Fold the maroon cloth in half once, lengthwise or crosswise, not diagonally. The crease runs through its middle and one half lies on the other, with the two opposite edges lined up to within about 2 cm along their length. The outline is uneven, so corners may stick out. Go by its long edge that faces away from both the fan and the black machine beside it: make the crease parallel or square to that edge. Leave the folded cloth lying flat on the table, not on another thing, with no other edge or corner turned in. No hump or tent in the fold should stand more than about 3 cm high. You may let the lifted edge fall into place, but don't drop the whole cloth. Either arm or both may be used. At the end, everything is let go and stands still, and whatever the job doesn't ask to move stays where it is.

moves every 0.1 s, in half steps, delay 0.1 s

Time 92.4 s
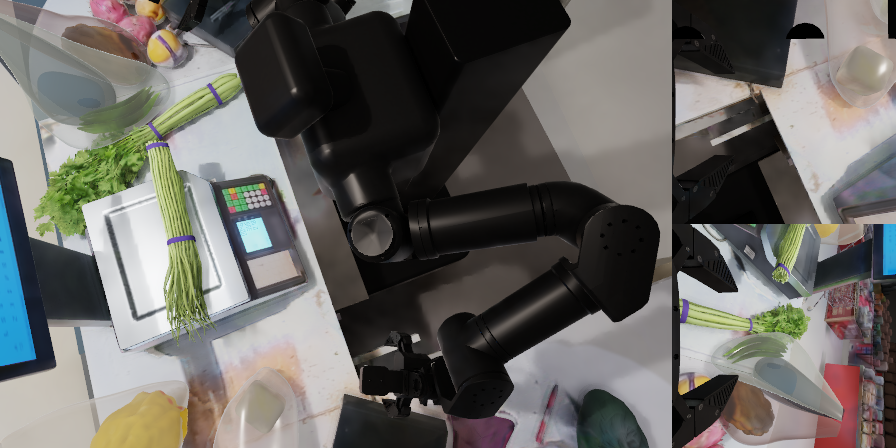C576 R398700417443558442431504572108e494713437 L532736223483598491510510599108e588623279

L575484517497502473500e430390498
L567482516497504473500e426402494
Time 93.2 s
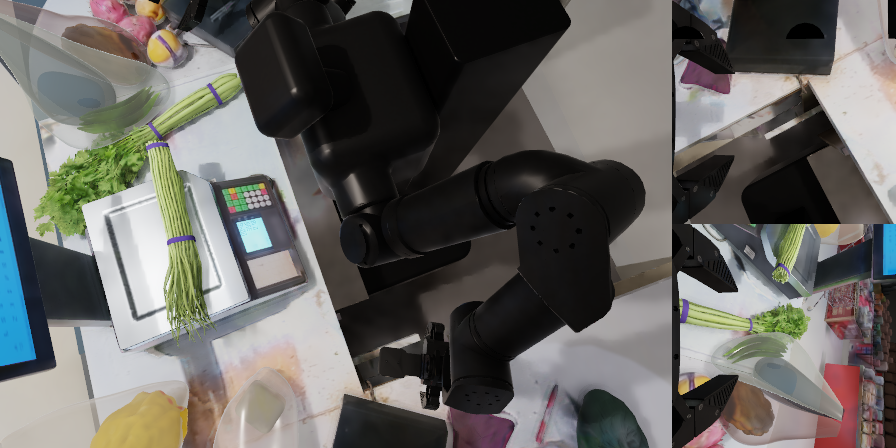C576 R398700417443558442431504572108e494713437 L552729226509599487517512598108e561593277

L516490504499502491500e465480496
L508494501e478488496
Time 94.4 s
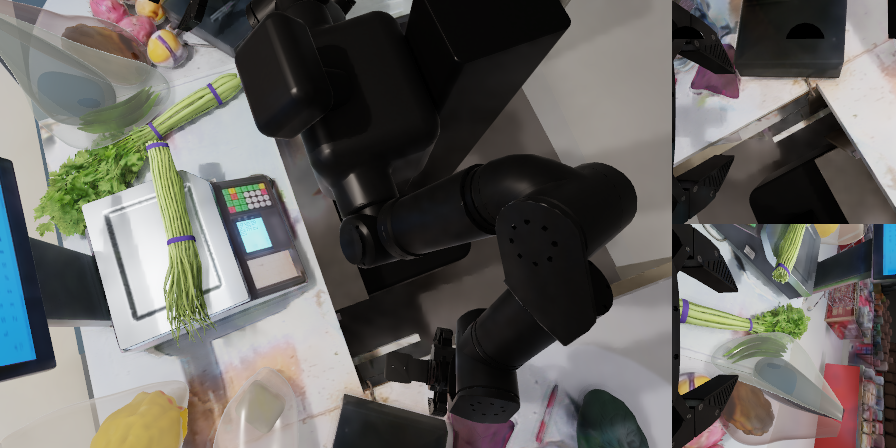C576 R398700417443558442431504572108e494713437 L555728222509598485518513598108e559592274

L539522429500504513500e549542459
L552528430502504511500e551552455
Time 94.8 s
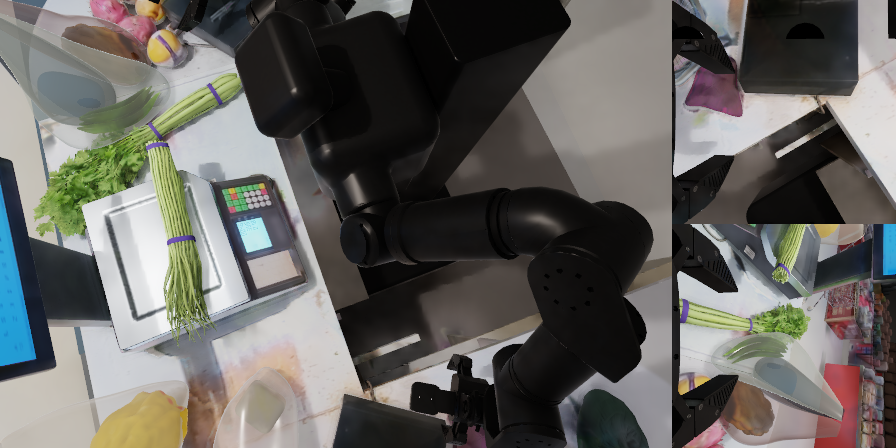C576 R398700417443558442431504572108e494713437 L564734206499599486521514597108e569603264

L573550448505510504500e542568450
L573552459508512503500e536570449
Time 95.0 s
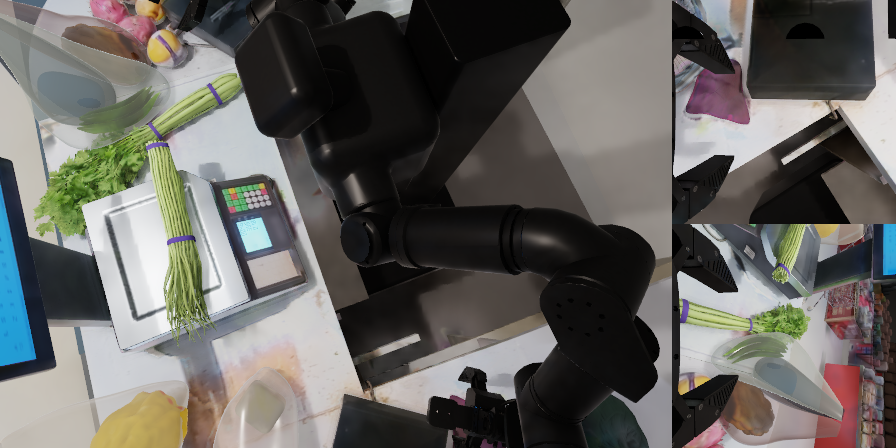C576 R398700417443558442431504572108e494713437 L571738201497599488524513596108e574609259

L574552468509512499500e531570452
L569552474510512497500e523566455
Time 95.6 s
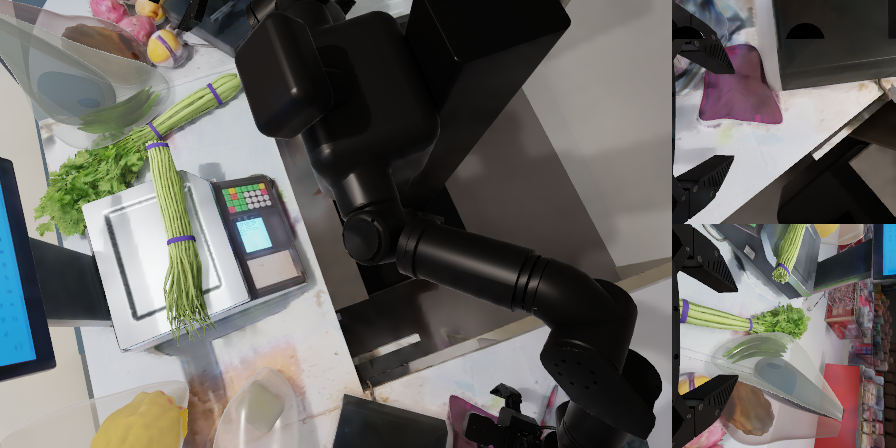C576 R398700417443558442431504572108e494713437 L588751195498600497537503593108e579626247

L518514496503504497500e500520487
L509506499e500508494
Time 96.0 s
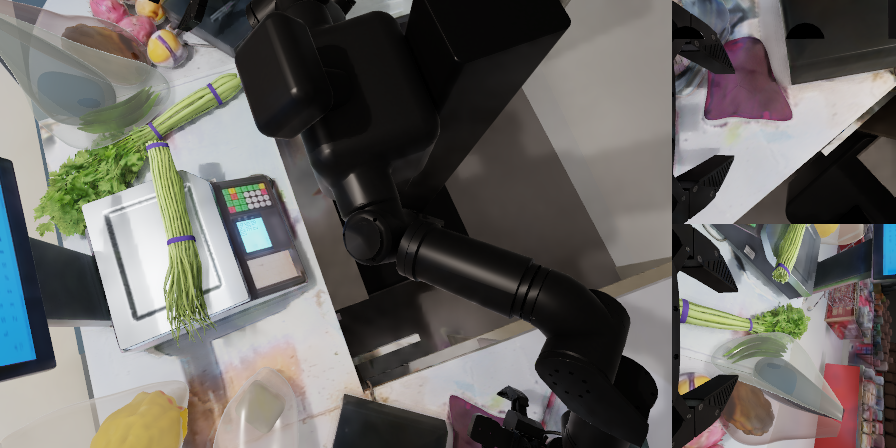C576 R398700417443558442431504572108e494713437 L592753194500600499539501592108e579629245

hold
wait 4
L497506503500500500460
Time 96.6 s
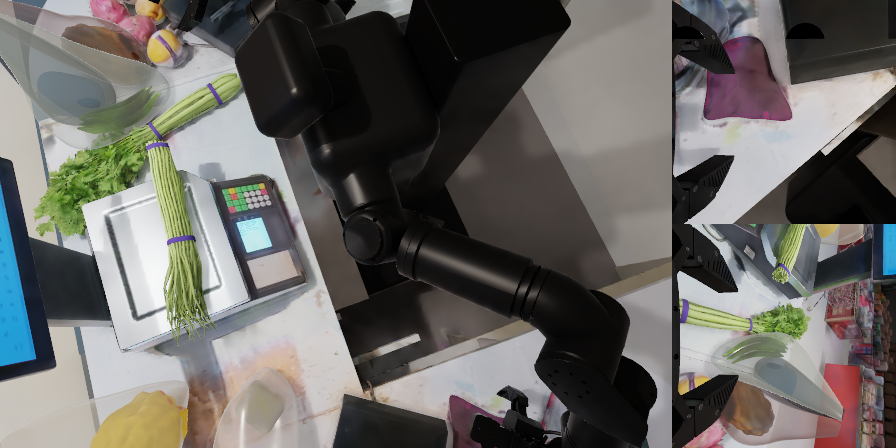C576 R398700417443558442431504572108e494713437 L592753194500600500539500592108e579629245

L493512506500500500460
L493514506500502500460
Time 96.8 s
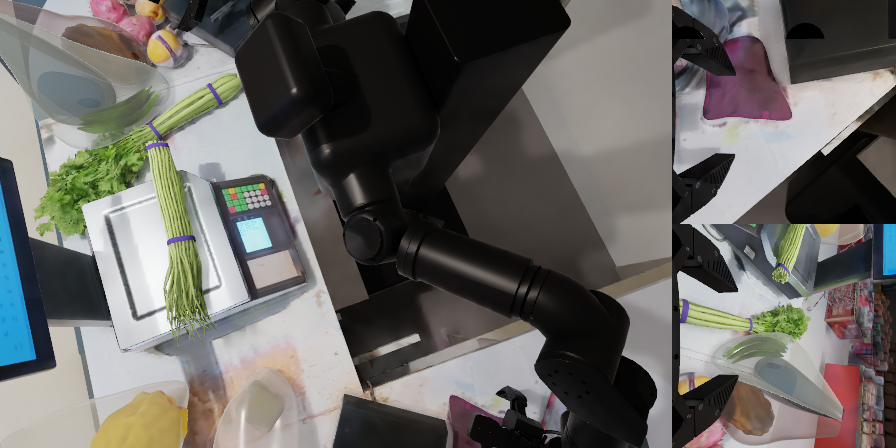C576 R398700417443558442431504572108e494713437 L591754195500600499539500592097e579629245

L495512507500502500460
L497508503500500500460
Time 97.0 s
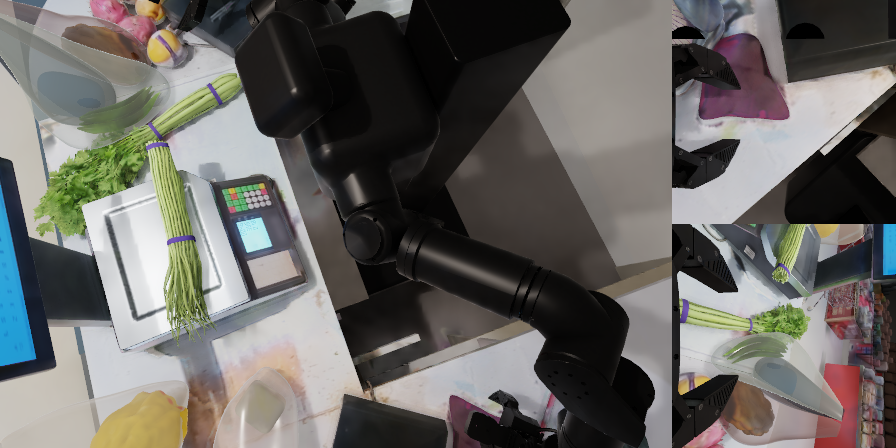C576 R398700417443558442431504572108e494713437 L591755195500600499540501592063e579630244

L499508504500500500470
L499510502500500500482
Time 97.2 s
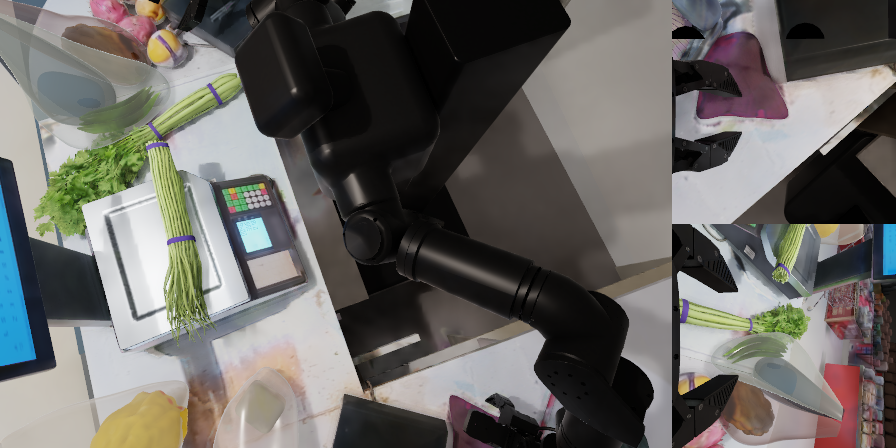C576 R398700417443558442431504572108e494713437 L590756196500600500540501592040e579630244

L499510502500500500494
L500510500
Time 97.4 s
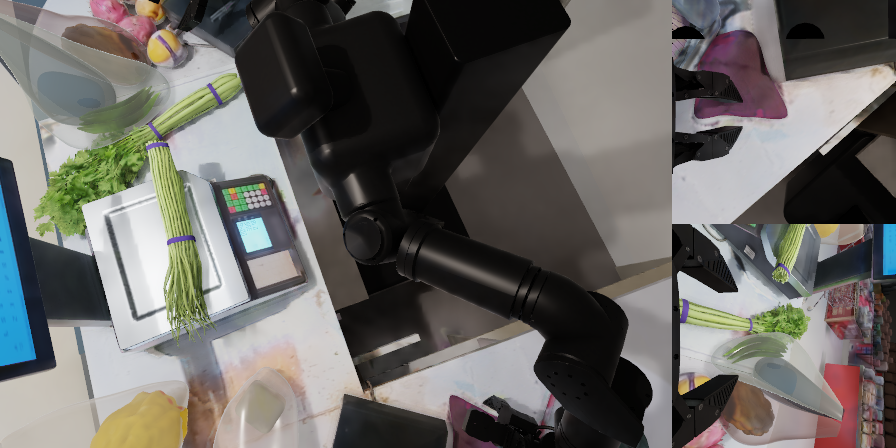C576 R398700417443558442431504572108e494713437 L590757196499600500540500592035e580630244

L502508501
L500508500
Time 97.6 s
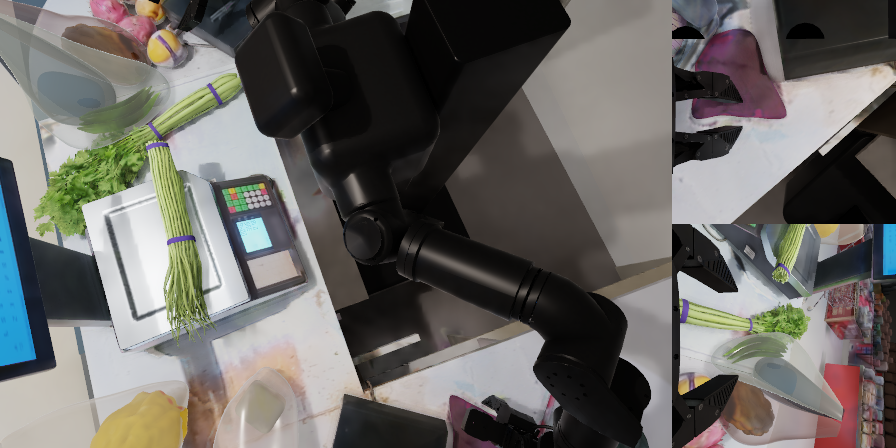C576 R398700417443558442431504572108e494713437 L590758196499600500540501592034e580631244

L500504500
L500506500
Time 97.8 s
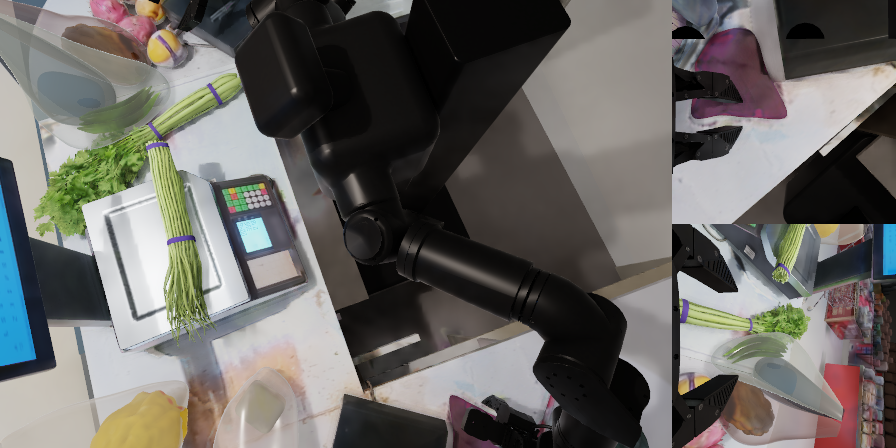C576 R398700417443558442431504572108e494713437 L590758196499600500540501592034e580631244

L503506499
L503506499
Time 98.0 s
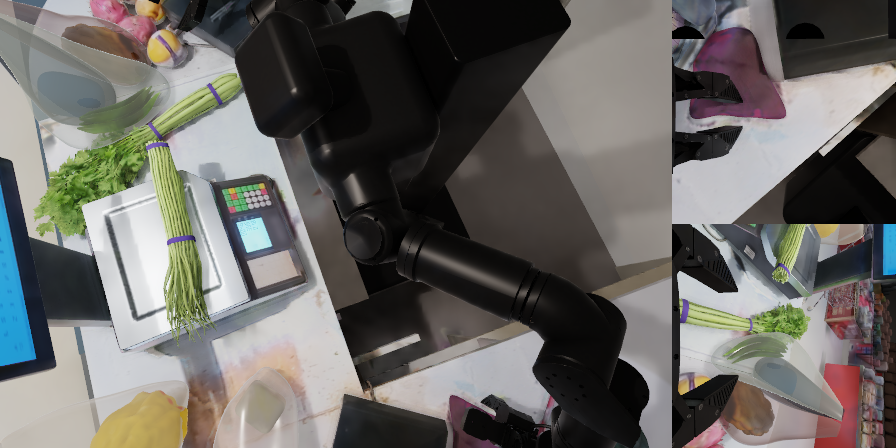C576 R398700417443558442431504572108e494713437 L590759196499600500540500592034e580632244

L503506499
L501506498
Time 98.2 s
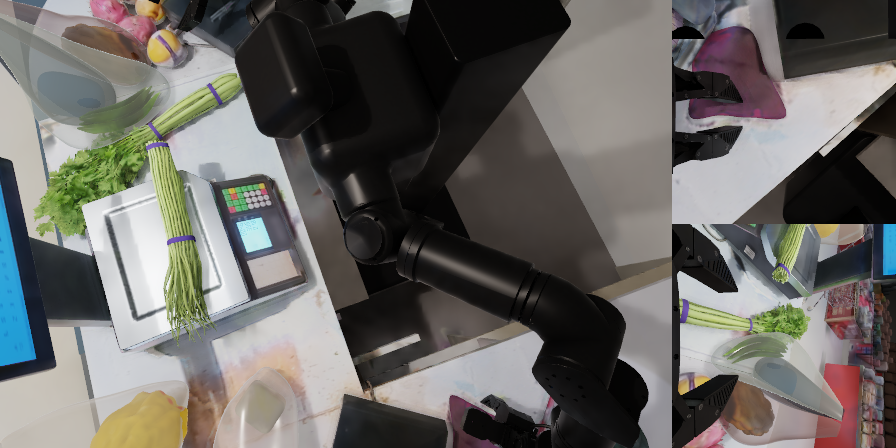C576 R398700417443558442431504572108e494713437 L590759196499600500540500592034e580632243

L503506499
L503506499
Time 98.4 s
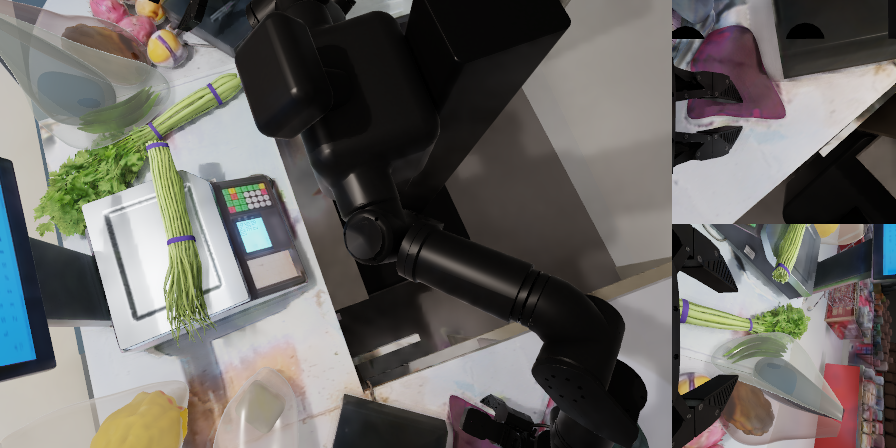C576 R398700417443558442431504572108e494713437 L590760196499600500540501592034e580632243

L503508499
L503508499
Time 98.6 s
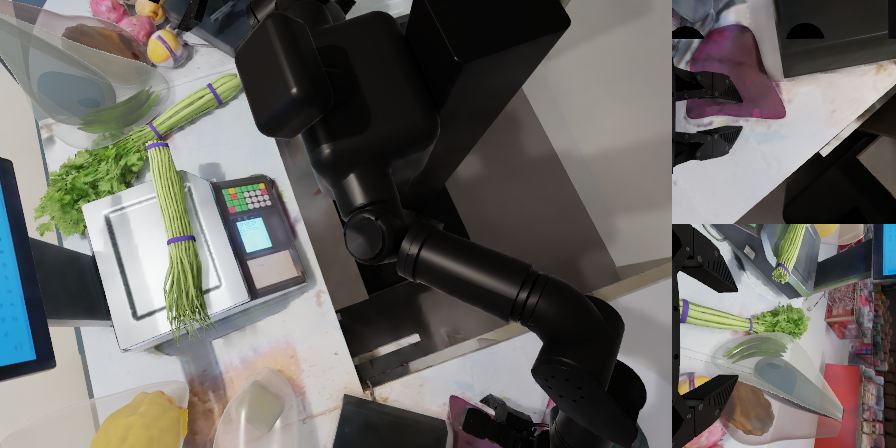C576 R398700417443558442431504572108e494713437 L590760196499600500540500592034e580633243

L503506499
L503502499501500498465
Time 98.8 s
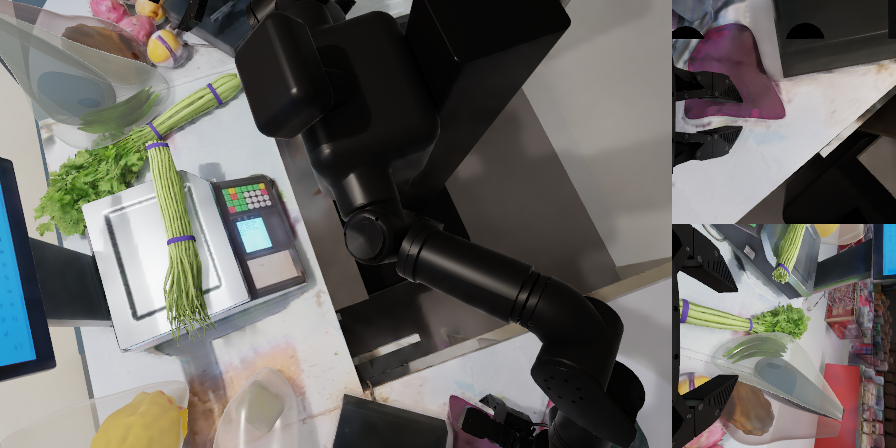C576 R398700417443558442431504572108e494713437 L590761196499600500540500592034e580633243

L503500499500500500465
L503500499500500500474
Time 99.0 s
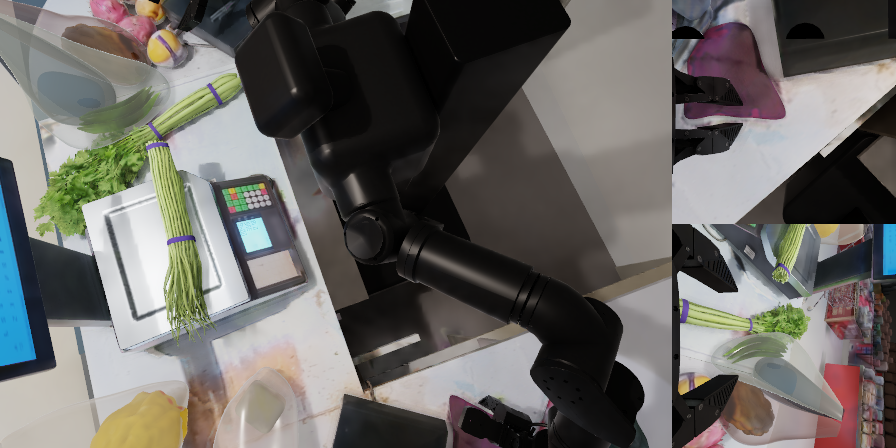C576 R398700417443558442431504572108e494713437 L590761196499600500540500592009e580633243

L503500499498500499492
L500500500498500499492
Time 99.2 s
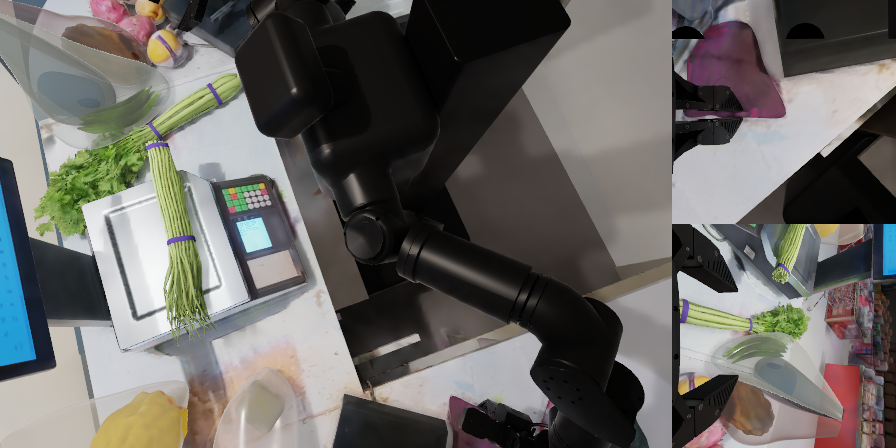C576 R398700417443558442431504572108e494713437 L590761196499600500540501592009e580633243

L500498500500500500492
hold
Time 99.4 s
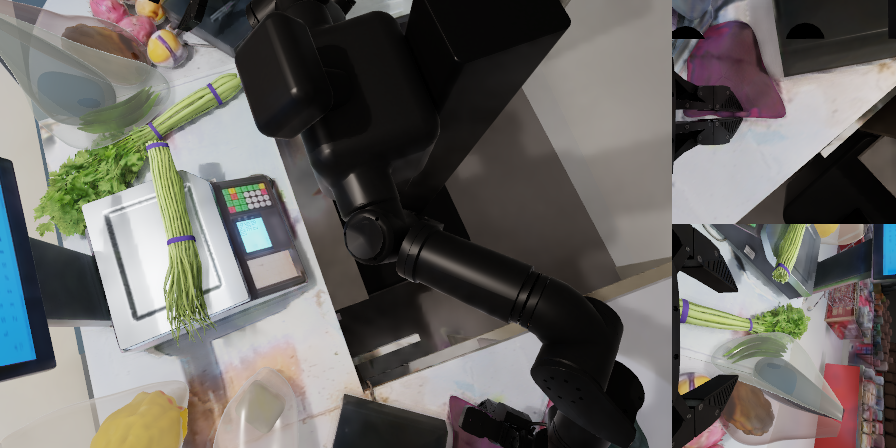C576 R398700417443558442431504572108e494713437 L590761196500600500540500592009e580633243

hold
hold
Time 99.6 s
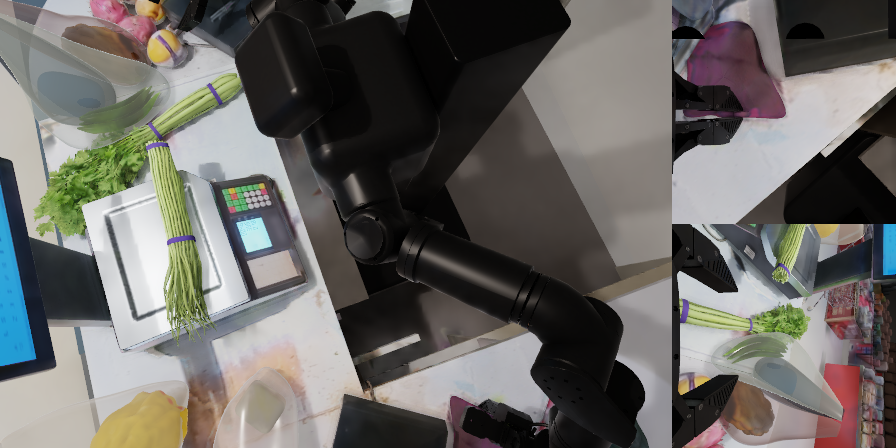C576 R398700417443558442431504572108e494713437 L590761196500600500540500592009e580633243

hold
hold
L502496511
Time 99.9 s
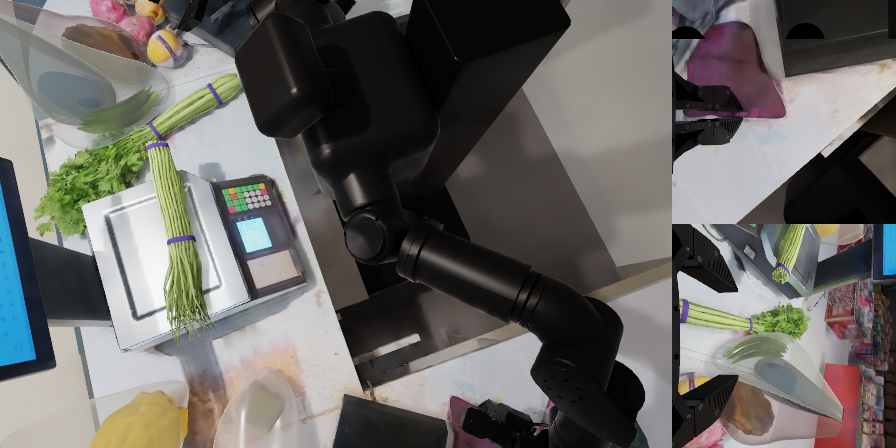C576 R398700417443558442431504572108e494713437 L590761196500600500540500592009e580633243

L505492521
L511488528
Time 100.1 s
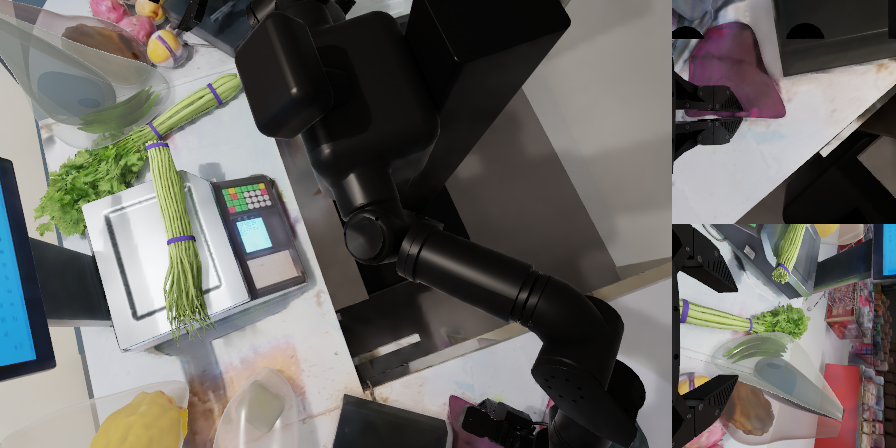C576 R398700417443558442431504572108e494713437 L590760198499600499540501592009e580632244

L510490525
L510490525
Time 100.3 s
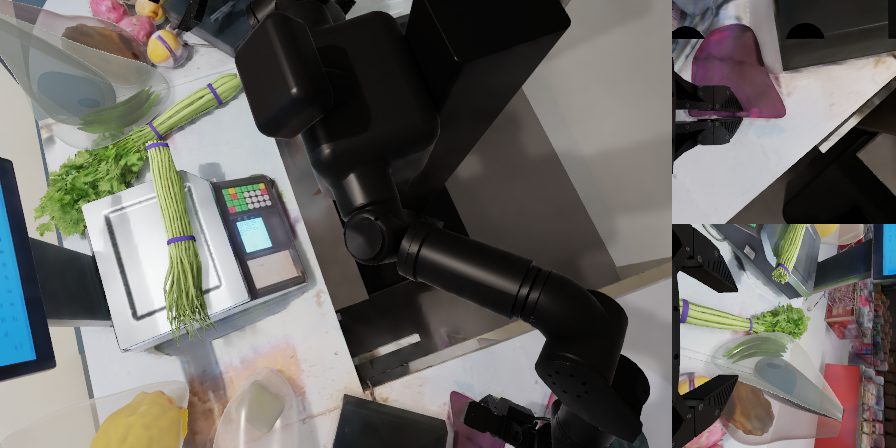C576 R398700417443558442431504572108e494713437 L591759200499600499540501592009e580631246

L509488527
L511484528
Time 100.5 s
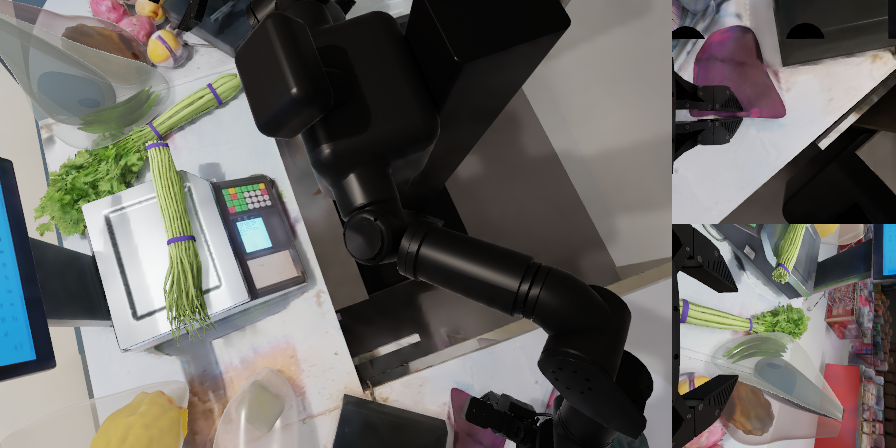C576 R398700417443558442431504572108e494713437 L592758202499600499540501592009e581629247

L509488522
L507486522
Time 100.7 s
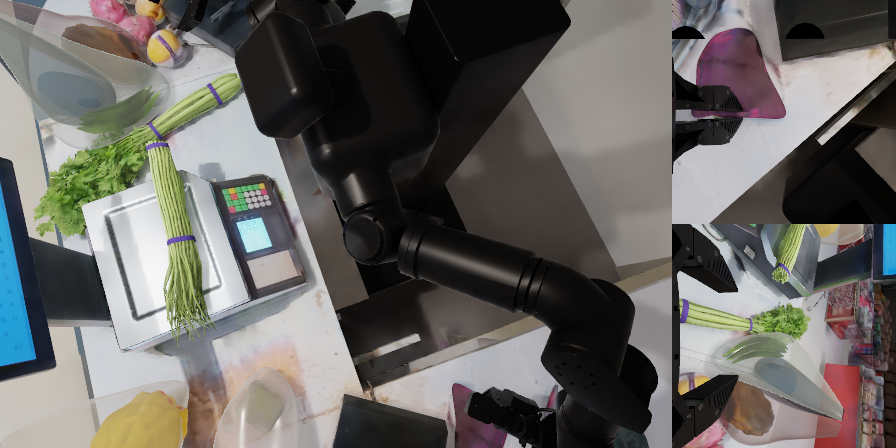C576 R398700417443558442431504572108e494713437 L592757204499600499540501592009e581627249

L506484524
L510480525
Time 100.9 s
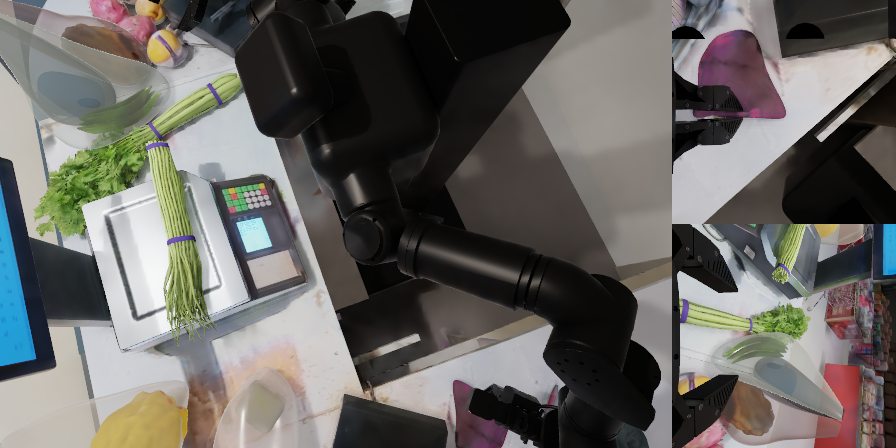C576 R398700417443558442431504572108e494713437 L593755207499600499540501592009e581626250

L506486517
L505484515
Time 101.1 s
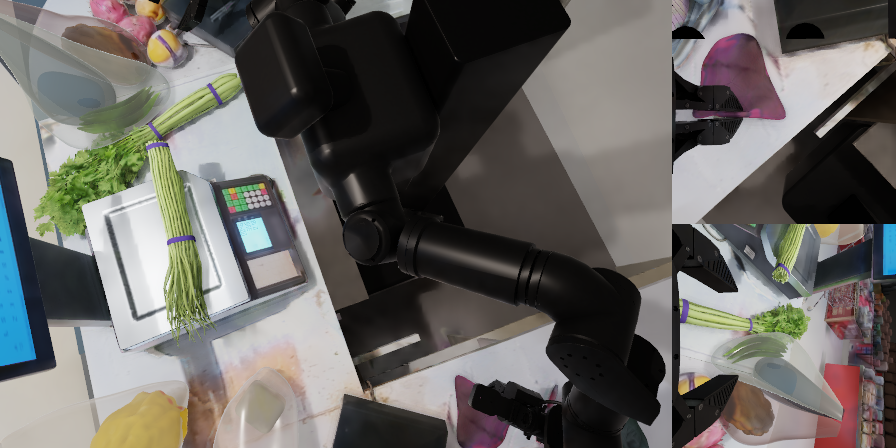C576 R398700417443558442431504572108e494713437 L594754208499600500540501592009e581624251

L504480518
L508474520
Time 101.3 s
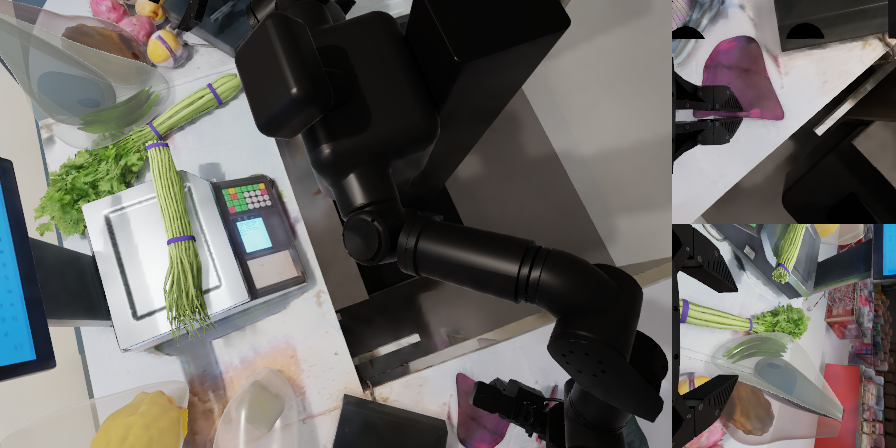C576 R398700417443558442431504572108e494713437 L594752210499600500540501592009e580622253

L506480517
L505478510
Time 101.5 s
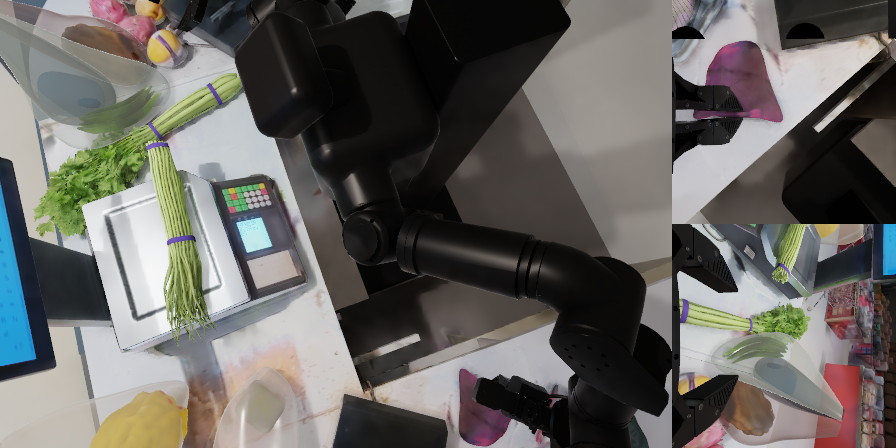C576 R398700417443558442431504572108e494713437 L595750212499600500540501592009e580620255

L502474507
L502470505
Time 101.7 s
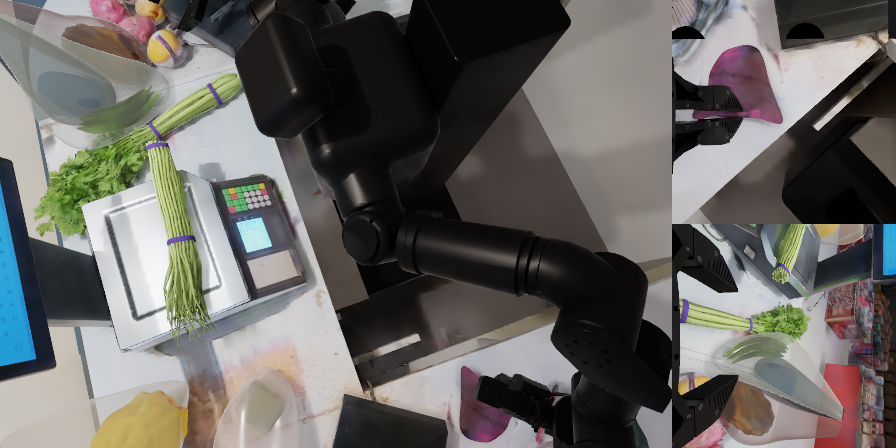C576 R398700417443558442431504572108e494713437 L595747212499600499540501592009e580619256

L502470505
L502468505
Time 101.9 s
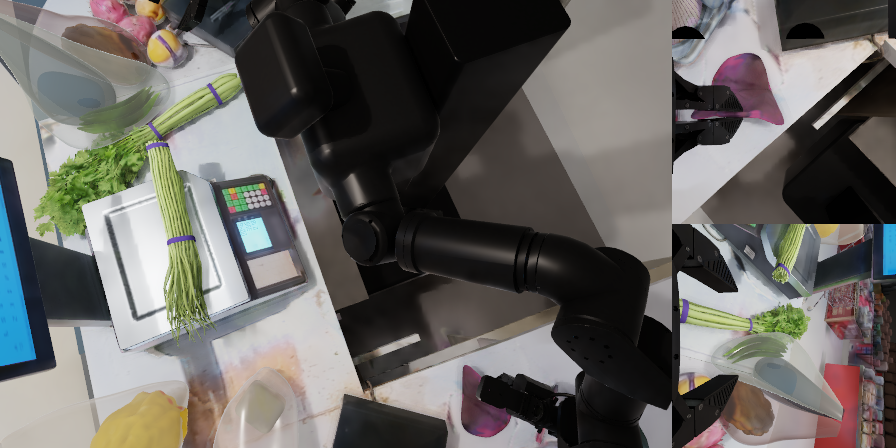C576 R398700417443558442431504572108e494713437 L595745213499600499540501592009e579617257

L502474505
L503486503
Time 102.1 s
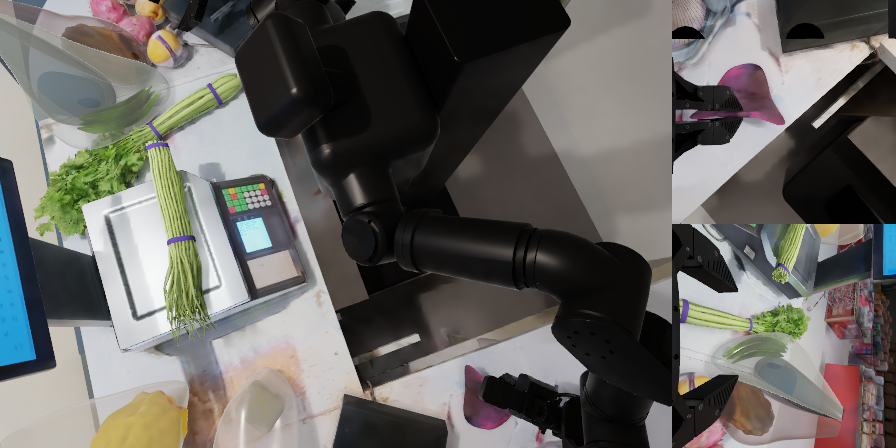C576 R398700417443558442431504572108e494713437 L595742213499600499540501592009e578615258

L501496503
hold
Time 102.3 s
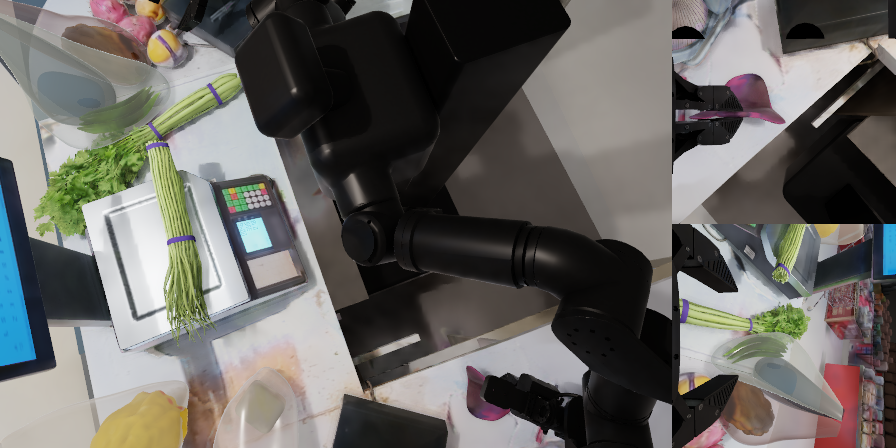C576 R398700417443558442431504572108e494713437 L595741213499600499540501592009e578615258

hold
hold
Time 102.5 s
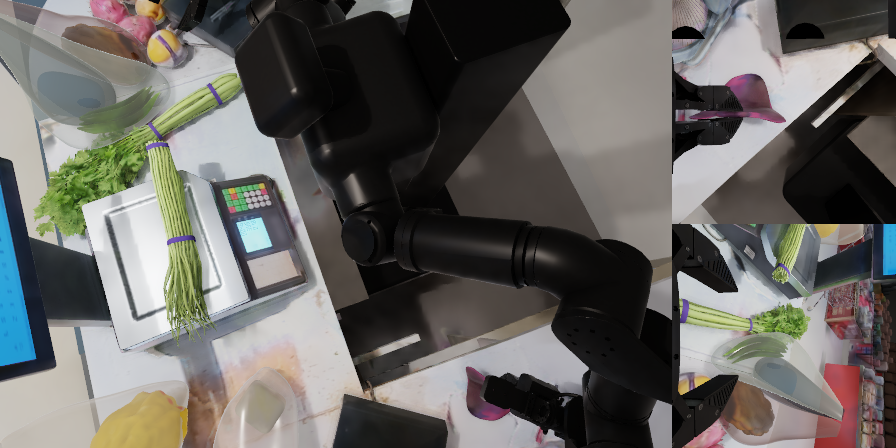C576 R398700417443558442431504572108e494713437 L595741213499600499540501592009e578615258

L497500490503500499491
L491500479505500498491
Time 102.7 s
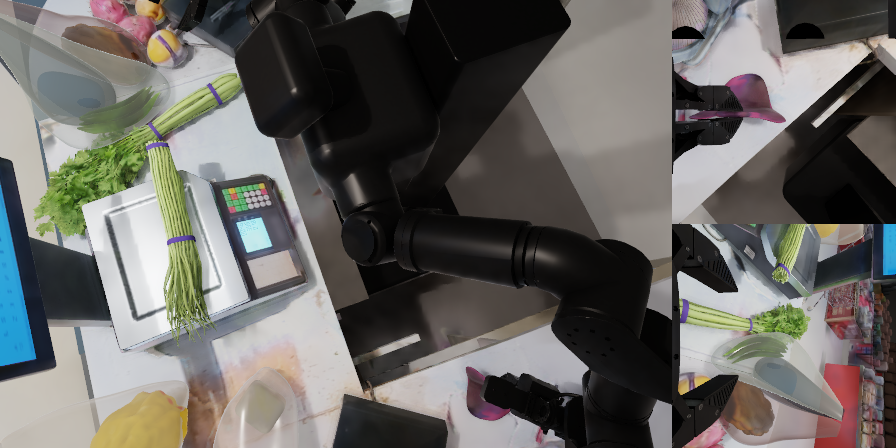C576 R398700417443558442431504572108e494713437 L595741213500600500540500592009e578615257

L488502470506500496491
L493500474
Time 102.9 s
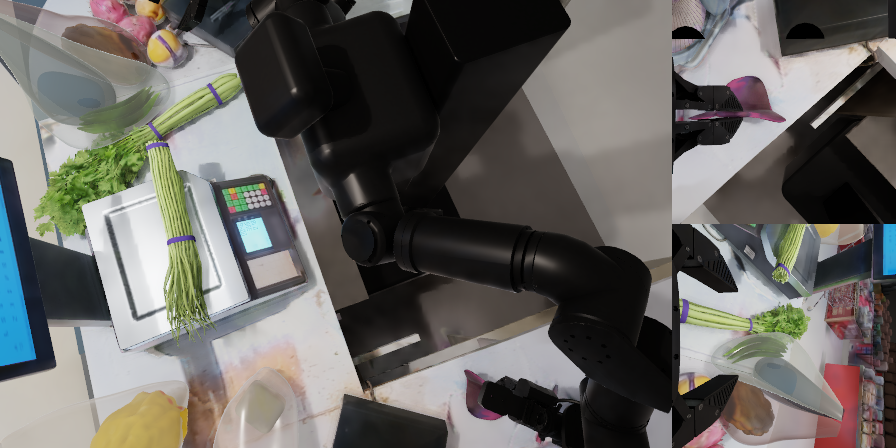C576 R398700417443558442431504572108e494713437 L593741211500600502540498592009e577616256

L494502476503500497491
L495506475505500498491
